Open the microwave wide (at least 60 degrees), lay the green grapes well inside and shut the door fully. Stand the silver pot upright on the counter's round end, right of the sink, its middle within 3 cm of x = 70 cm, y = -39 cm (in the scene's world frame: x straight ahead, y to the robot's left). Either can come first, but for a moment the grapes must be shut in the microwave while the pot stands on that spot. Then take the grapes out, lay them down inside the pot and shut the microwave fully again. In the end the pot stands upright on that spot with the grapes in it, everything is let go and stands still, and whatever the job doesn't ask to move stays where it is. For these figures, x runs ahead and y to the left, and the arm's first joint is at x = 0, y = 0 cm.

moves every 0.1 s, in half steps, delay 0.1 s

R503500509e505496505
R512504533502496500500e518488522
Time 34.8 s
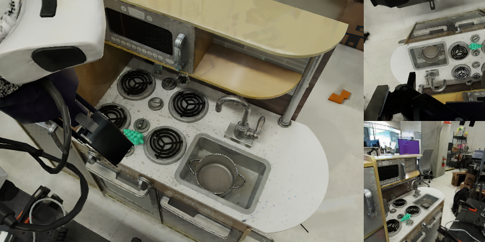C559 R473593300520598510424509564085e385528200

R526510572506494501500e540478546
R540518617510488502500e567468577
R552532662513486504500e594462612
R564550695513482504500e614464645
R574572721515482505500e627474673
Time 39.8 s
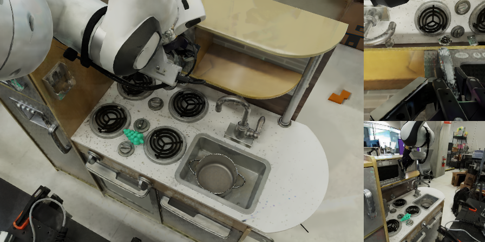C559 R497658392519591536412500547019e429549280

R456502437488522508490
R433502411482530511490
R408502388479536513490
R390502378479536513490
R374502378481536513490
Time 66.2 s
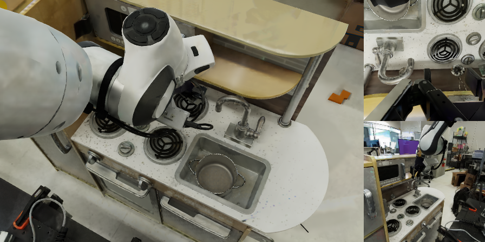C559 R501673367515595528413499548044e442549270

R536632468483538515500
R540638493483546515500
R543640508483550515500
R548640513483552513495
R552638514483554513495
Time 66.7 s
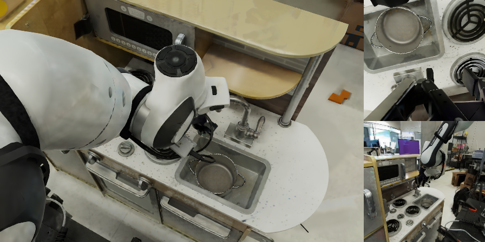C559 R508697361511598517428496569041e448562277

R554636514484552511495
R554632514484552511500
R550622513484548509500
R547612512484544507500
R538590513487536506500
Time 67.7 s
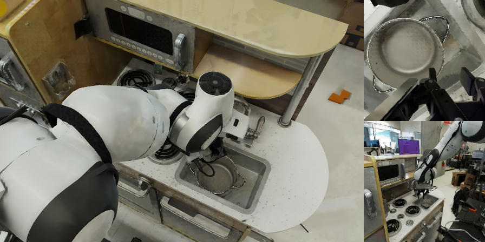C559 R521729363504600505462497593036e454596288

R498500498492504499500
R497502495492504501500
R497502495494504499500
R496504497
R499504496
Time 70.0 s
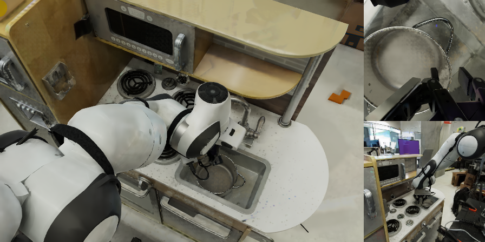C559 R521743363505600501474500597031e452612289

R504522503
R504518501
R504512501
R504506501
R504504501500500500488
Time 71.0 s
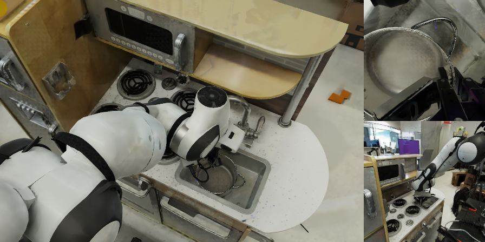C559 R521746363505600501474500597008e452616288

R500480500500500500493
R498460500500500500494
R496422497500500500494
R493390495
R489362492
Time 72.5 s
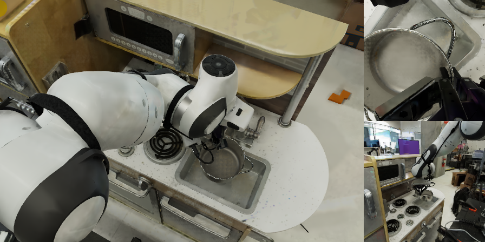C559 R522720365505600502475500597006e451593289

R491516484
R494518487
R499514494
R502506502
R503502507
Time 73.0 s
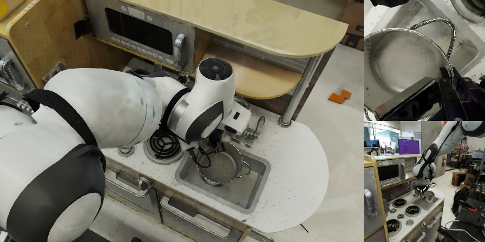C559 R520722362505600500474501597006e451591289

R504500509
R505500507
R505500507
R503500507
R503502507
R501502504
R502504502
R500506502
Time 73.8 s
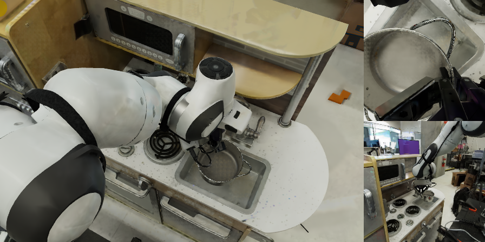C559 R521721363505600501474500597006e451591289

R500506500
R500506500
R500504500
hold
hold
hold
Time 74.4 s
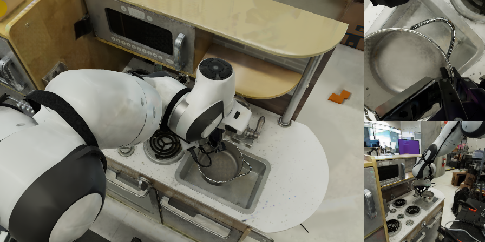C559 R521722363505600501474500597006e451592289

hold
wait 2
R535500474498484500495
R572500450496468499495
R607502428496456497495
R629502416494450497495
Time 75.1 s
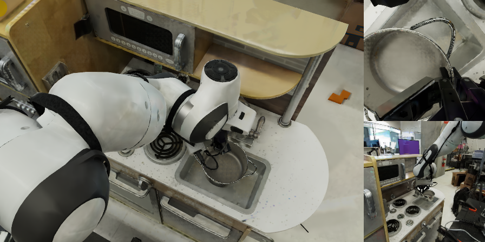C559 R528721359505600501463501593006e454593287

R633504414494446497495
R628506422494444497495
R622508431497444495495
R620508434497444495495
R601526449497452495495
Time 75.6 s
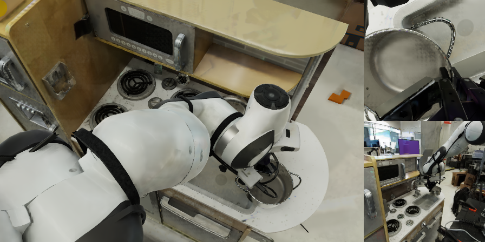C559 R551721341506600500434505575006e464600278

R582544462497462495495
R552550483499476496495
R531550499499486496495
R517538509499492496495
R512522510499496494495
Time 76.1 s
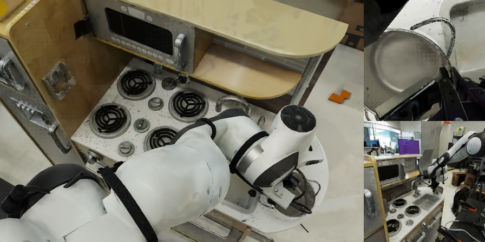C559 R560729336506600499423505564006e467612273

R513508506499498494495e497530495
R512502502
R508502499
R508502499
R507502497498500498521
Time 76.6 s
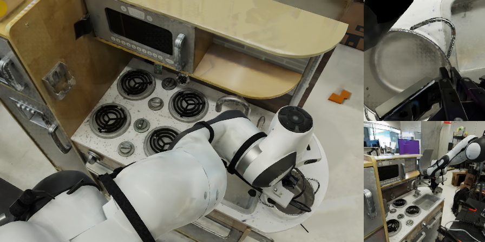C559 R561729337508600500422506563006e467617272

R507500497500500498521
R505500497500502498523
R503502496500502500514
R500462500500502500509
R497422504
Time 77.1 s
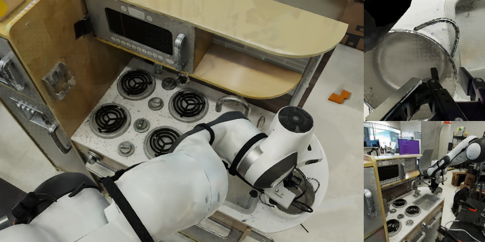C559 R562729337508600499422507563031e467614272

R474386511504498499505
R446364517506494499500
R402364523510488500500
R364374522510484500500
R326400509508480503500
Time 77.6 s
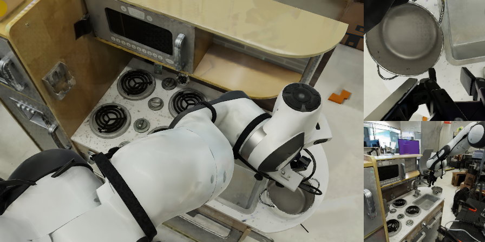C559 R564704348516598510421506561036e466596273

R291436489505478507500
R272466469502478511506
R268480456500478510506
R275476451501478508506
R298450461506478501500
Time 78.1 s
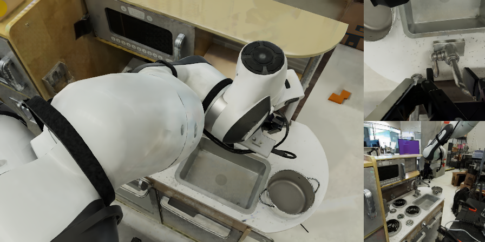C559 R536688359513597520414501552042e458568271

R328412483511480496500
R350386497514482492500
R368376511514488490506
R380376521512494490506
R393384531512502492509
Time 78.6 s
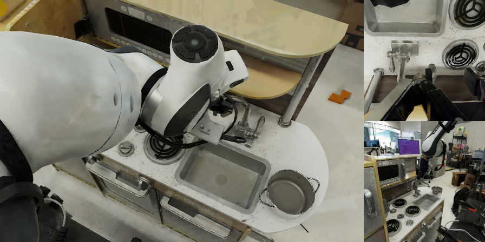C559 R510672367512595530409499541050e447551268

R403388539511508494500
R418400538511512494506e414442493
R431410534509512494500e420450494
R448428519507512495500
R460440509505512497500
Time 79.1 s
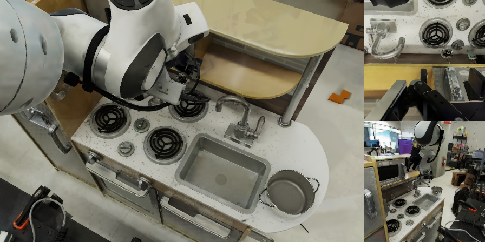C559 R494654381517592535410500543057e435542267

R479462490502510498500
R494478477500508500500
R502490468498506500500
R504494466
R500496467
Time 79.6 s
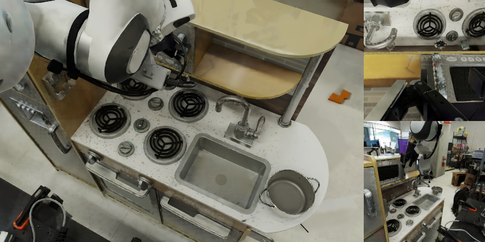C559 R491650384518591537411500545057e431540268

R497494469
R494494475
R493492481
R492494488
R495498495
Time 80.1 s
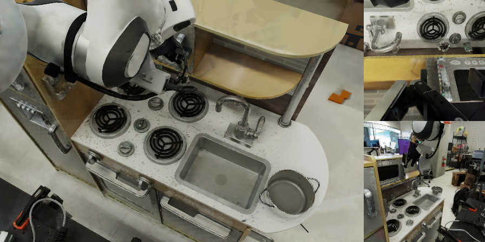C559 R491649380519592535412500547057e430539266

hold
R502504502
R503504505
R503502505
R503502505
R503502505
R503502505
R503502505
R503502505
R515514527
R526524549
R536534572502498500494
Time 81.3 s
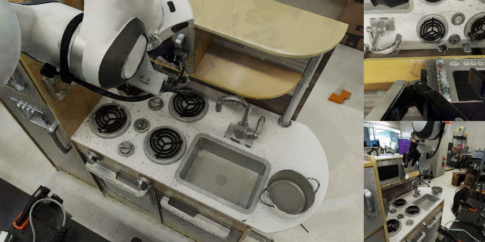C559 R491649380519592536412500547057e430540267

R544542585500498500494
R538546572500498500492
R530546558
R522536538500500500490
R516526525498500498493
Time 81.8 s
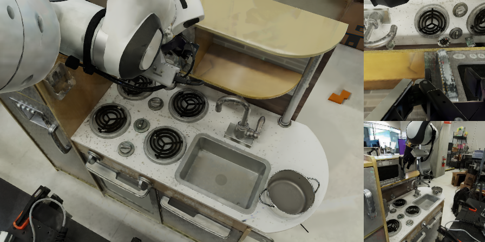C559 R496657390518592536412499547045e435547274

R513514519500500498487
R510506514500500498492
R508502512500500498488
R506500509500500498494
R507502507500500498491
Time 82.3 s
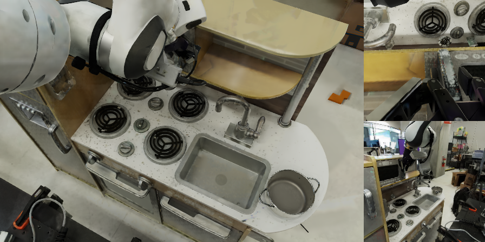C559 R497658391518592536412499547025e436549276

R507504507
R505504507498500498491
R505502505498500498494
R506502503498500500481
R506502503500500500482
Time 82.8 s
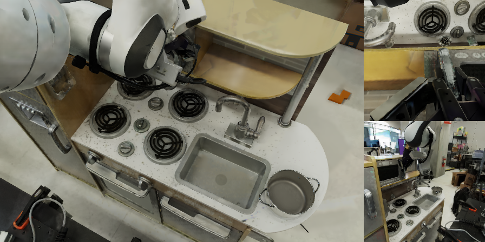C559 R497658392518592536412499547019e435550277

R493502484496506501482
R482502466493512503490
R458502438489522506490
R435504411484530509490
R410504390484534511490
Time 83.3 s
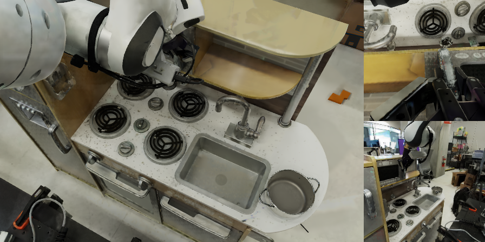C559 R495658390520593532415500553019e432548276

R392502379483536513490
R376502378483534513490
R363502380486534512490
R356502389488532510490
R348502397492532509490
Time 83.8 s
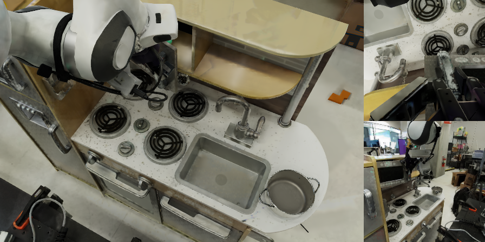C559 R482658375521596520429501571019e423539271

R341500410495532507490
R338500420497530508490
R335500434499530504490
R333500445504528503490
R331500459506528499490
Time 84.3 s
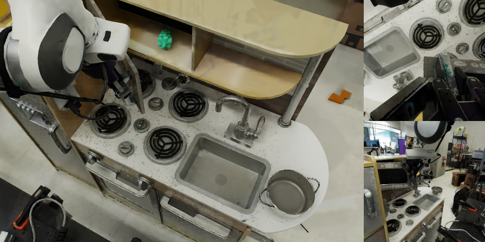C559 R461658363524596512448502585019e414532263

R331500469506526499490
R335498482509524496490
R341498494509522494490
R364498502509516494490
R387498508509512496490
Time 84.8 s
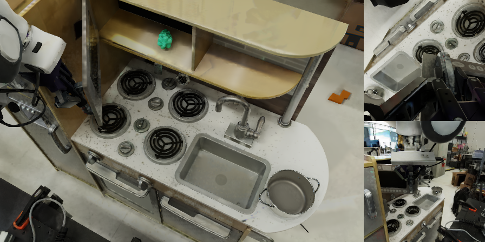C559 R437658360531595508467502594021e407529259

R423498508507504497490
R452498508506498499490
R470496507504496501490
R477496506504494501490
R477496506504494501490
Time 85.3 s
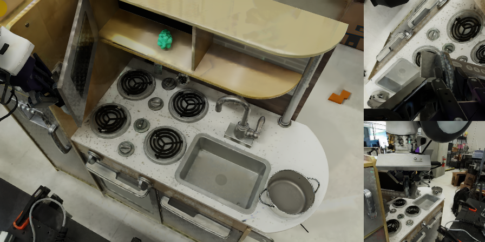C559 R430658360533594508471502596021e404529259

R477496506504494501490
R477496506504494501490
R479496504504494501490
R481496505504494503490
R481496505504494503490
R481496505504494503490
R481496505504494503490
R481496505504494503490
R481496505504494503490
R481496505504494503490
R481496505504494503490
R481496505504494503490
R481496505504494503514
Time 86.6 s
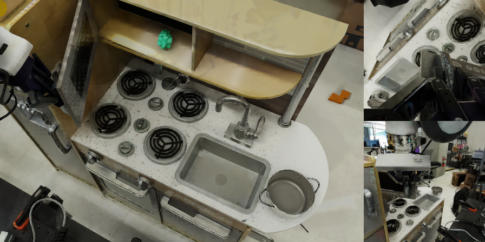C559 R430658360533594508471502596021e404529259

R481496505504494503514
R481496505504494503516
R484498501504496503510
R473498483497482508500
R457498468493468515500
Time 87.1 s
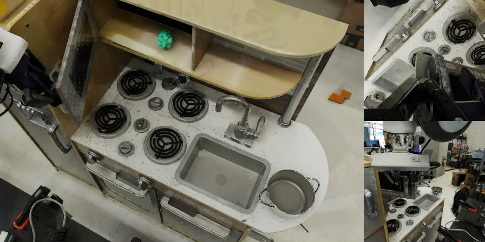C559 R427658362533594510468501595037e403529258

R441494457490456523500
R431490445487452526500
R438488436487450526500
R446488429488448524500
R491496415488446520505
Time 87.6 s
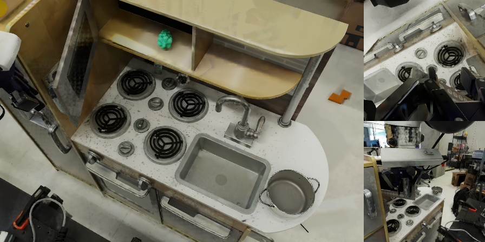C559 R415658357517598510440502580037e404527253

R532502404491444517505
R578510392494444513506
R606516383494444509500
R620518377497444508505
R620518377497444508500
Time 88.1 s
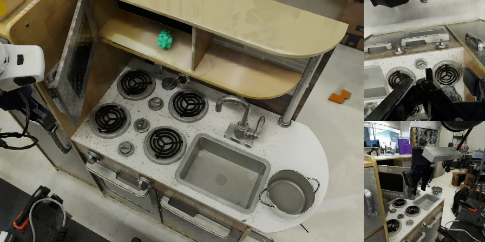C559 R429660341508599507415503552045e407525245

R616516385499444506505
R615514395501444506500
R611510457514452502506
R609506516526458501505
R593502582537472499507
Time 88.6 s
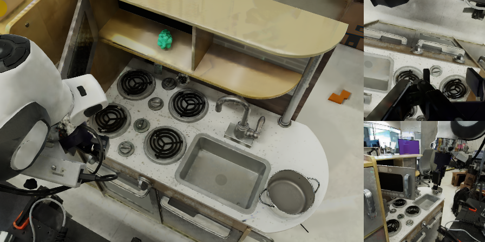C559 R452663328503599513402500520054e411524243

R581504624541484495500
R578508652542490493505
R576512666542494493500
R579514671542496493506
R584514674544496494500
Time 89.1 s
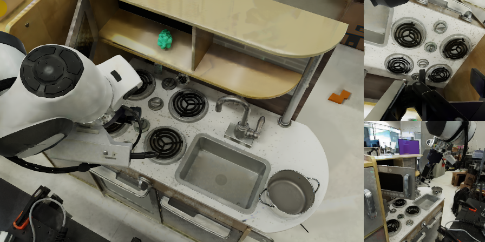C559 R464660354503591541401498511061e415529256

R587514670544498494507
R588512666543498496500
R582512655540498495505
R576512644537500497500e565580577
R560512619531500497500e549570564
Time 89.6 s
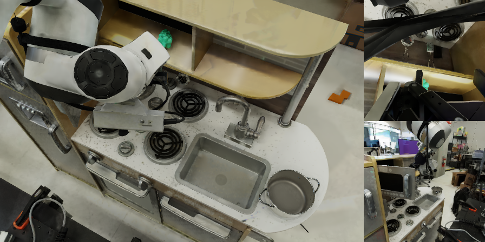C559 R477660381505577564400499508070e426540270

R545512602527500499500
R531510567516500499500
R521508540510500500500
R513506521506500501500
R508504510506500503500
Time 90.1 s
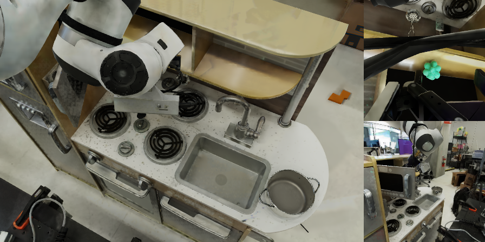C559 R482661393506571571400501508070e431548277

R505504505
R504506503
R504506501
R504506499
R502502500
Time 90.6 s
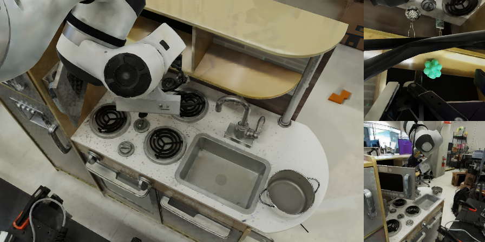C559 R483661394505569572400499508070e431548278

R500500500
hold
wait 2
R505512531513506498500
R506512536514506499500
R512528567525510496500
